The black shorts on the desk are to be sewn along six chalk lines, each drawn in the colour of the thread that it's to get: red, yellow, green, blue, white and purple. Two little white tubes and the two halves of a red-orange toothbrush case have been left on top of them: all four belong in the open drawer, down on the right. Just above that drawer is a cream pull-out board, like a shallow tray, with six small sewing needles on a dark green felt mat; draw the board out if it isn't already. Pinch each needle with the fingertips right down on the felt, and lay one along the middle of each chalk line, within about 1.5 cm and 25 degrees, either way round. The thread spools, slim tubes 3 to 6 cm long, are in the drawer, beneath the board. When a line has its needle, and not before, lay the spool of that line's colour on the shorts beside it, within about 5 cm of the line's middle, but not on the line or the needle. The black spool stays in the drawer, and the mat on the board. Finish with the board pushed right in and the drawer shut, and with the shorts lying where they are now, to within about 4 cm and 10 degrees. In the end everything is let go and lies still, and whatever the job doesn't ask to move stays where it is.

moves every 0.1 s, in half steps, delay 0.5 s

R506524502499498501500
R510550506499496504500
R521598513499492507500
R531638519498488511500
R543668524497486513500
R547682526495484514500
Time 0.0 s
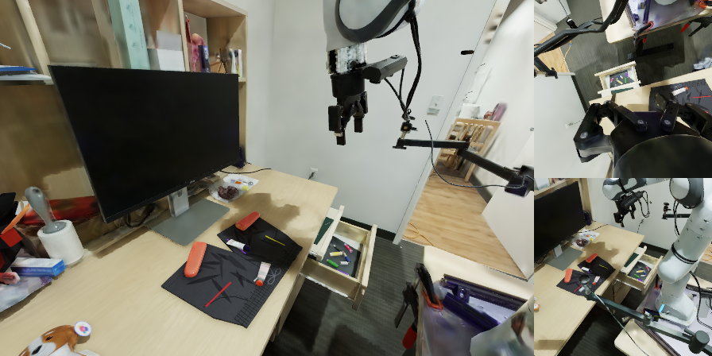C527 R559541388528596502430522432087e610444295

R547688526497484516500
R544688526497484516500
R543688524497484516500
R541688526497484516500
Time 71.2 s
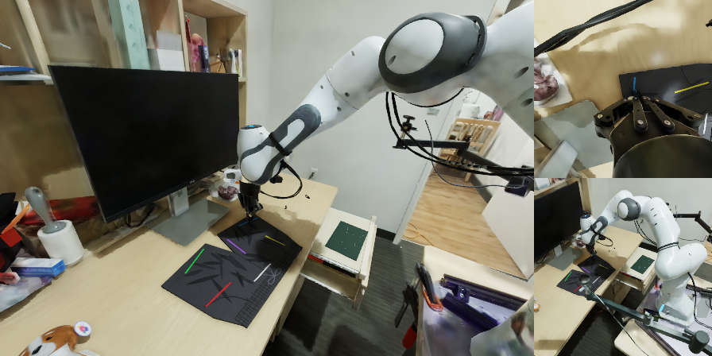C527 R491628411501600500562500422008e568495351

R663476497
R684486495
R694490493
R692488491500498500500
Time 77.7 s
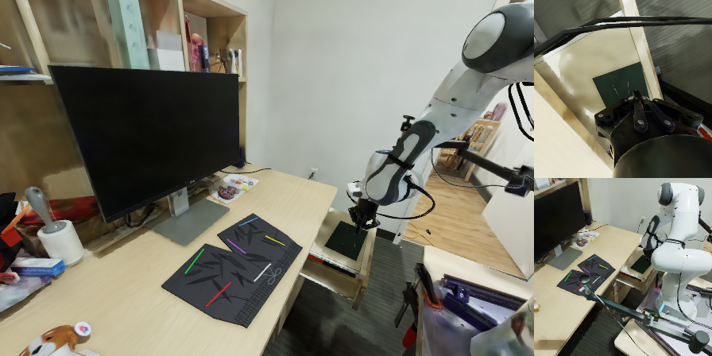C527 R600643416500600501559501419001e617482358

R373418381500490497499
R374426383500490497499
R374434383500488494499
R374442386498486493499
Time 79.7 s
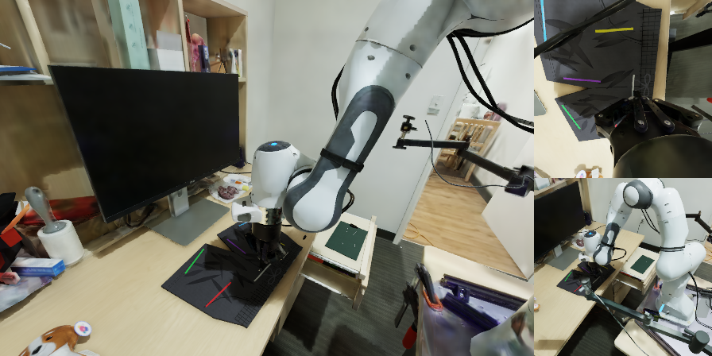C527 R505624354500600499580500440001e572469332

R503492503
R503490503
R504490501
R506490500
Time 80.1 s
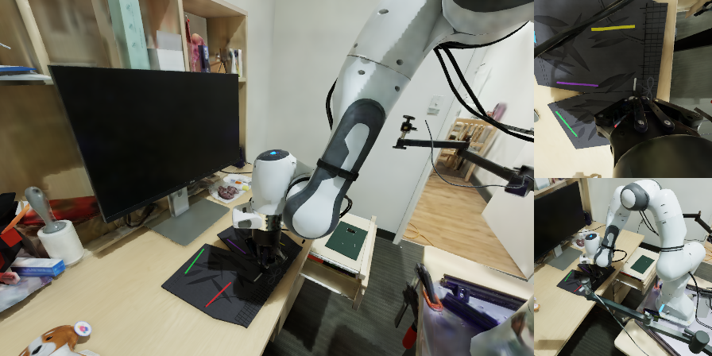C527 R505628354500600499580500440001e570472334

R506492500
R506492500
R506492500
R507494498
R508496497
R508498497
R508500497
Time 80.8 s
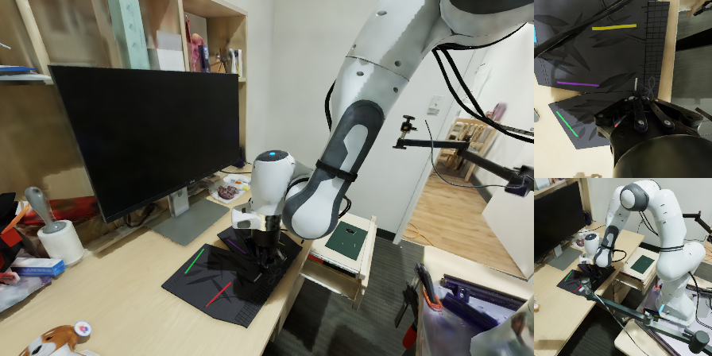C527 R504628355500600499580500440001e570472334

R504500498
hold
hold
hold
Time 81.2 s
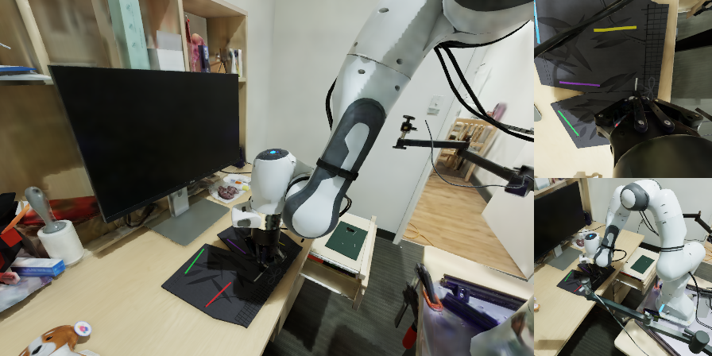C527 R504628355500600500580500440001e570472334

R500500500500500500520
R500500500500500500520
R504478504500500500518
R507456507500500500508
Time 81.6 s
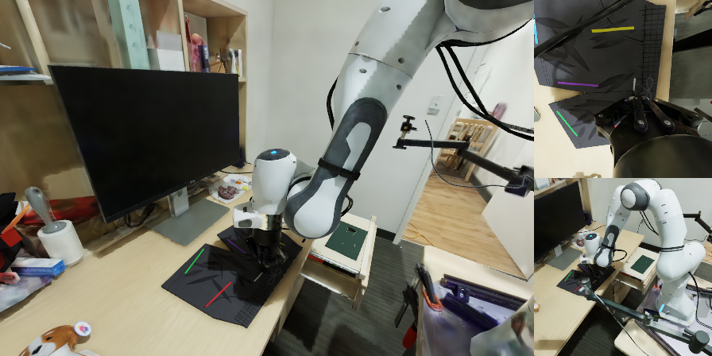C527 R505628355500600500580500440001e570471334

R538446523
R566446537497504500500
R608462559
R636476576496504502500
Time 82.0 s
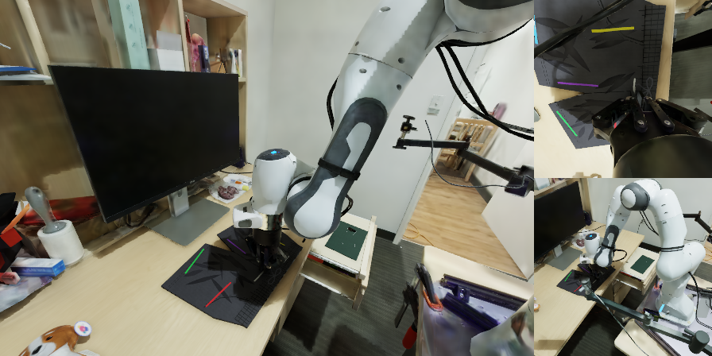C527 R505627355500600500580500440020e571470333

R652488582496504502500
R652494585495504503500
R648498586495502506500
R644502588496502507500
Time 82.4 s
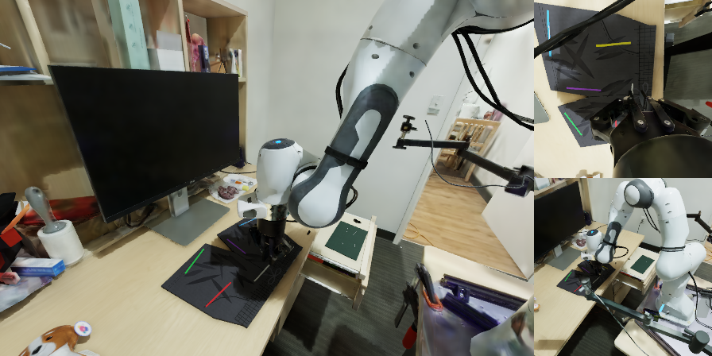C527 R512621361501600502579500438020e577466333

R640512592498502509500
R639520594498504509500
R633534597499504507500
R628546600499504510500
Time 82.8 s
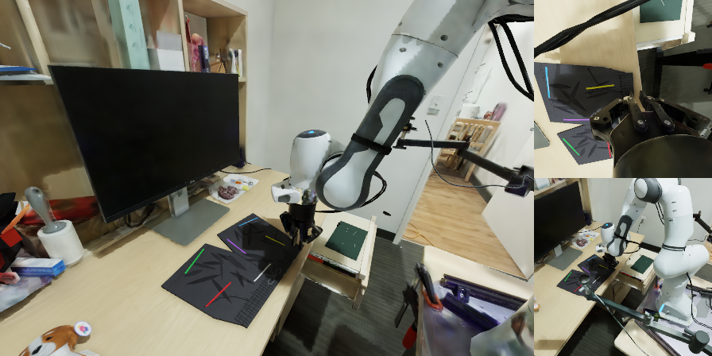C527 R534620373504600500577497436020e587463335

R619564603499504510500
R616578611501504511500
R612592615501504511500
R612602618502504510500
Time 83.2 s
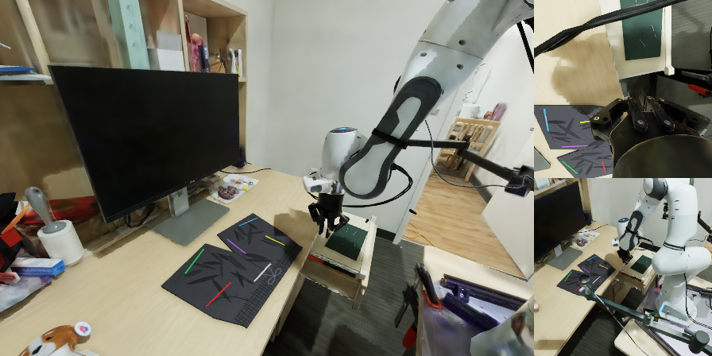C527 R561620389505600499574496432020e599463340

R602602614502504510500
R593600609502502510500
R569584591503500508500
R550570574502500507500
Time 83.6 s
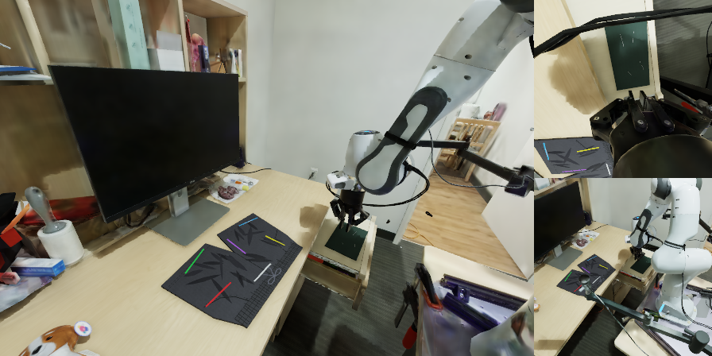C527 R580625400504600499571496429020e607467345

R523552550502498507500
R503536532500496506500
R496526520500496506500
R492520515500494506500
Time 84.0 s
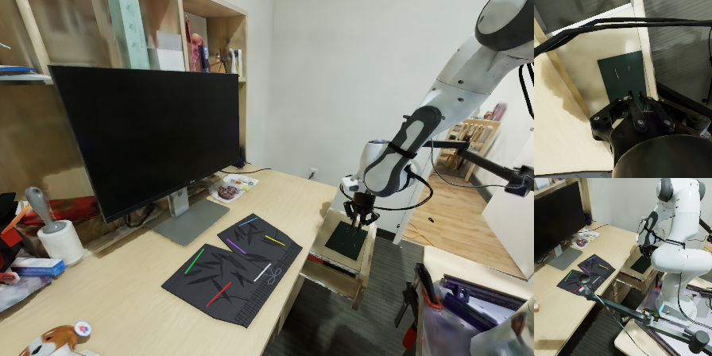C527 R599637416503600499567497426020e617477355

R494518510500494506500
R494518510499496504500
R493518507
R495514506
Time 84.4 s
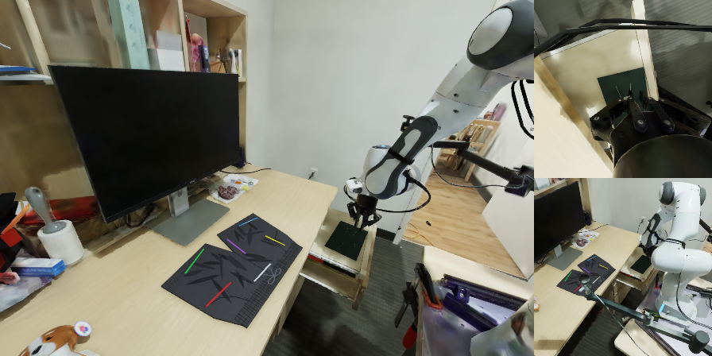C527 R603641421502600500566498425020e620483358

R495508503
hold
hold
R499496499
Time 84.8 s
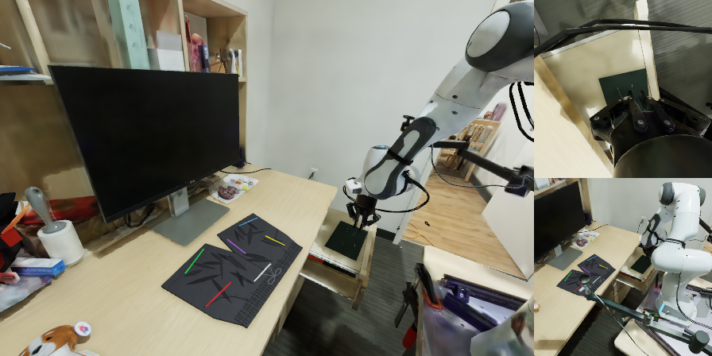C527 R603642421502600500568499426020e620484359

R500496497
R501496496
R501496496
R501496496
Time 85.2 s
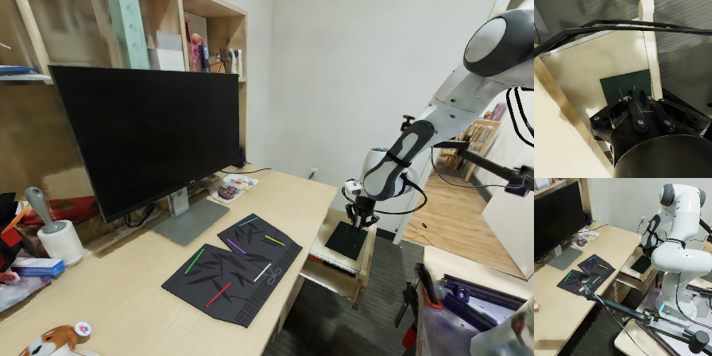C527 R602644422500600500568500427020e621486360

R501496496
R501496496
R503496497
R501510499
R501526499
R501530499
R500534500
R502534504
R502532510
R502526513
R502522515
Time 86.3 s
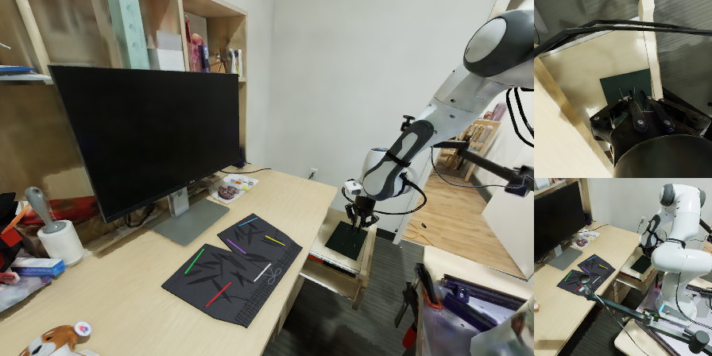C527 R602644422500600499568499426020e621486360

R502518515
R502516515
R501516514
R502516513
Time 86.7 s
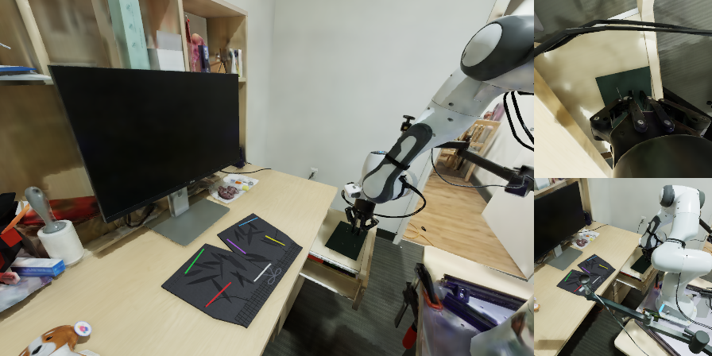C527 R602647420500600497568498426020e621488361

R501514511
R500510508
R500508506503500500479
R500508503501500501479
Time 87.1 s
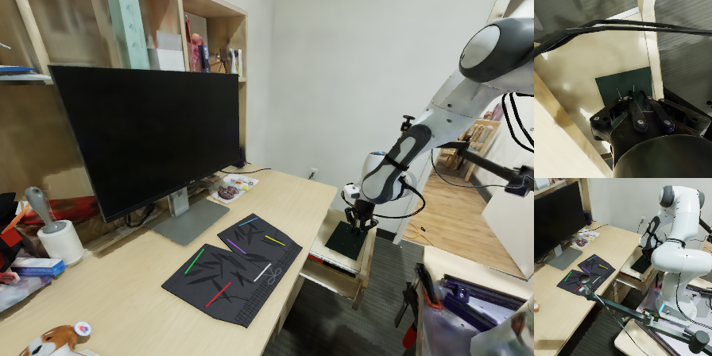C527 R602648420500600498568498426020e621489361

R500508500501500501483
R499508499501500501493
R494482498
R494458495
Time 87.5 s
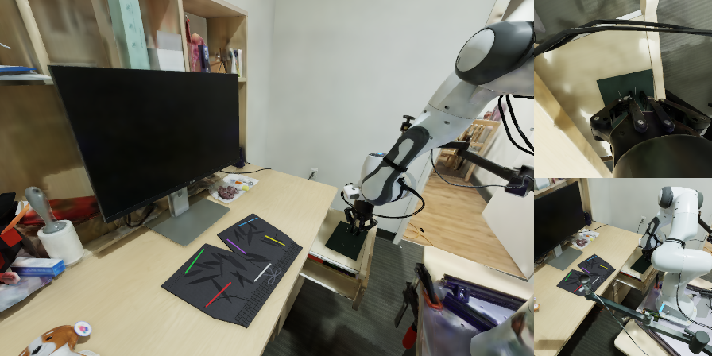C527 R602649422500600499568499427016e620490362

R472436475
R449416455
R413402417499498499499
R389394388
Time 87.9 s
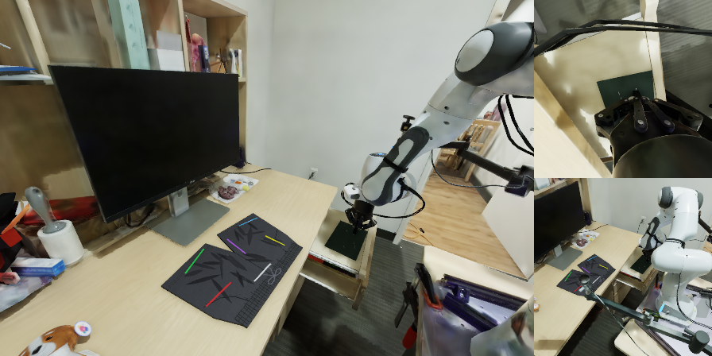C527 R602649422500600500568500427001e620489362

R372394367497498497499
R370394358498496496499
R373398357
R378402360
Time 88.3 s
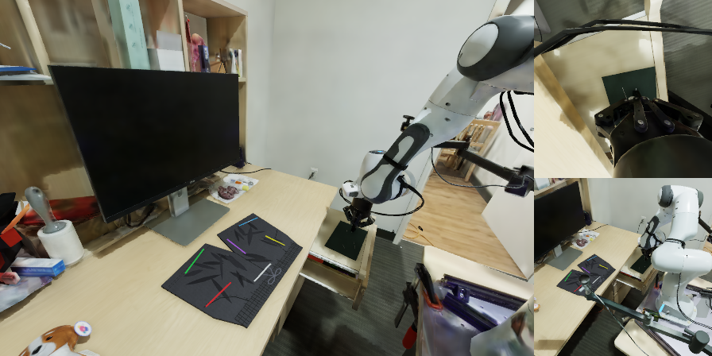C527 R597644421499600501569501427001e617485359

R379410363501498496499
R377418367
R376430371501498496499
R375438376500496497499
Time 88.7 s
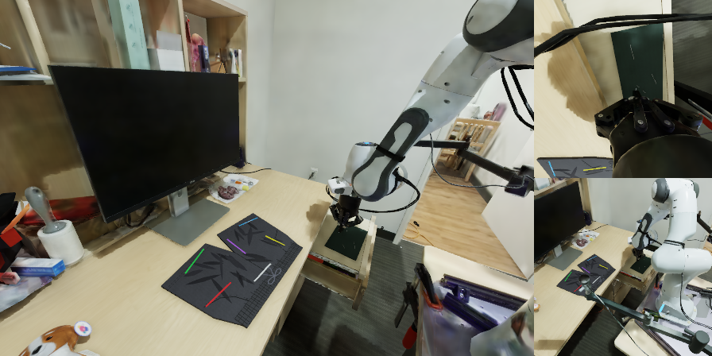C527 R577635407499600500570501429001e608476353

R374448380500496497499
R374456383500496494499
R373464387498496493499
R369468392498496493499
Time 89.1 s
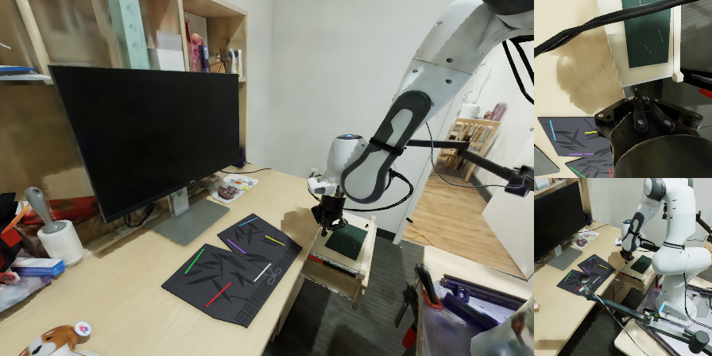C527 R552624387499600501573501431001e596466343

R364470400498498493499
R360474405500498494499
R356480407500498494499
R354486405498498493499
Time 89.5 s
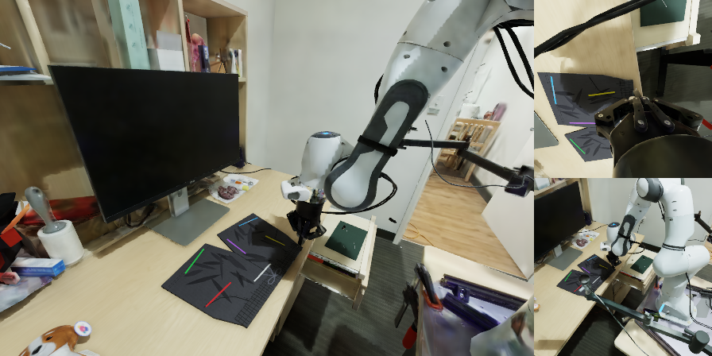C527 R531621373497600501575502434001e588463336

R359490409498496493499
R362494415497496495499
R385512430497498495499
R406530446497500495499
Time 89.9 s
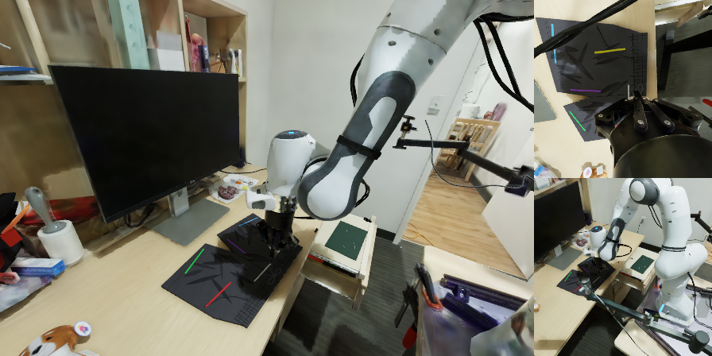C527 R506617355497600501578503438001e576464330

R444544469497504495499
R472552489500504494499
R493546505501504493499
R502536510502502494499
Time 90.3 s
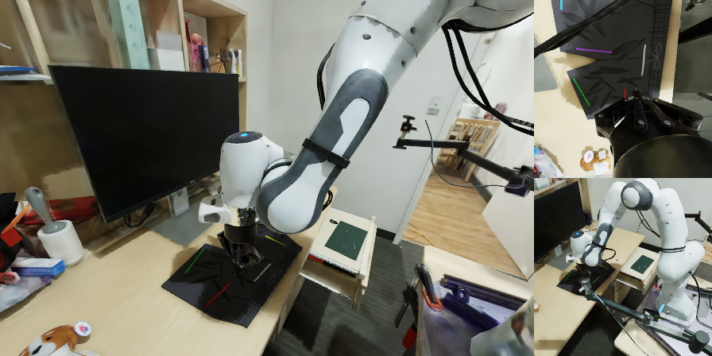C527 R484616341498600501581502441001e567469327

R502526510
R502520510
R502510507
R500502506
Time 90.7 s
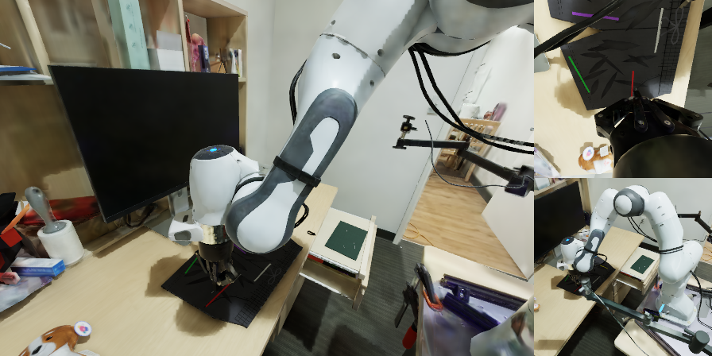C527 R476623335499600499581500441001e559476327

R500494506
R500490506
R500488506
R503488505
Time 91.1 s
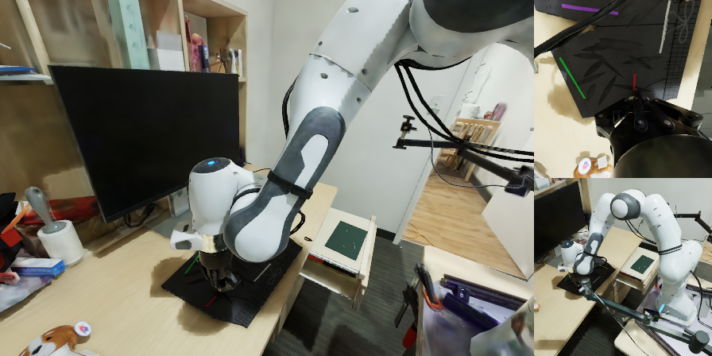C527 R476628336500600498581499441001e557480329

R504490504
R506490502
R506490502
R506490502
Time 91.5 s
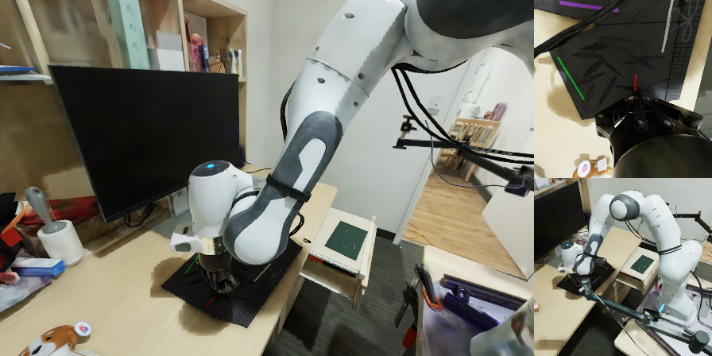C527 R476629336500600499581499441001e556481329

R507492501
R508494500
R510496498
R510498498
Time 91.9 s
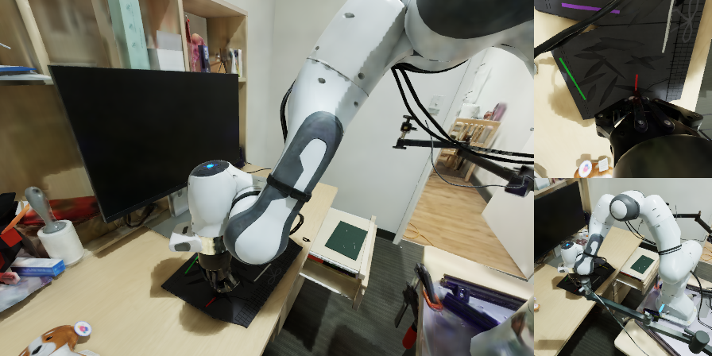C527 R476629337500600499580500440001e556481329

R508500497
R504500498
hold
hold
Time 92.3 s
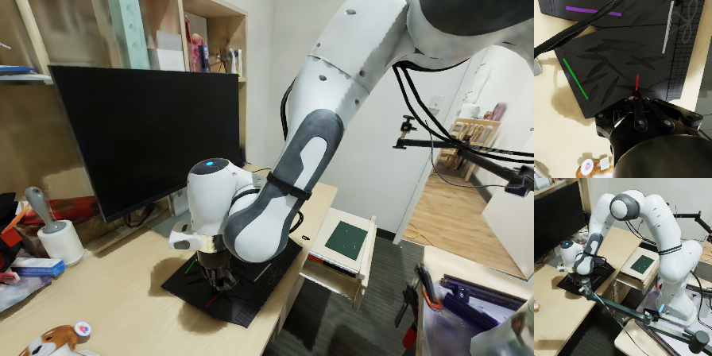C527 R476628337500600500580500440001e557480329

hold
hold
R500500500499500501520
R500502500499500501520
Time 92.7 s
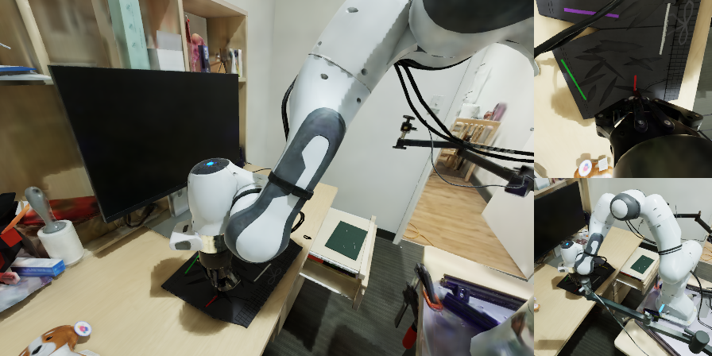C527 R477628337501600500580499441001e557480328

R506478502499500501518
R509454505499500501508
R522448511499506501500
R533448514497510500500
R550464515497524500500
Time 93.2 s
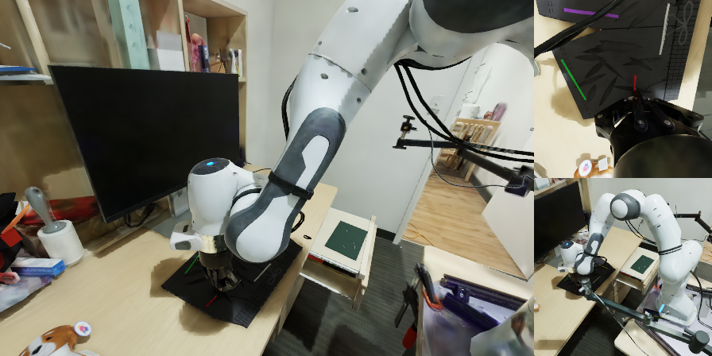C527 R477628337501600500580499441012e557479328

R558478516496538499500
R587488529494554500500
R609494546496566502500
R636494564497580503500
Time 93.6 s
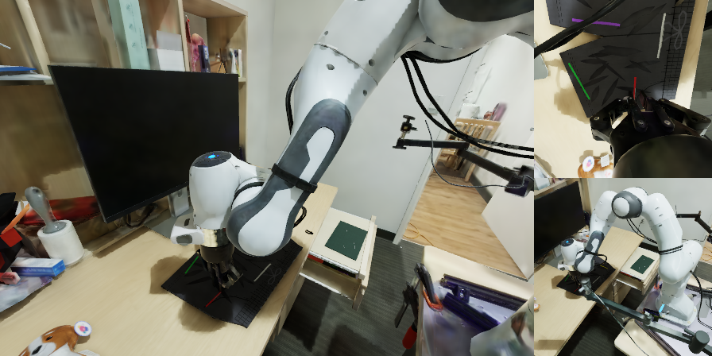C527 R478623339500600502579501439020e560476328

R653492575499588504500
R662490577499592504500
R663488575499594504500
R662488574499596504500
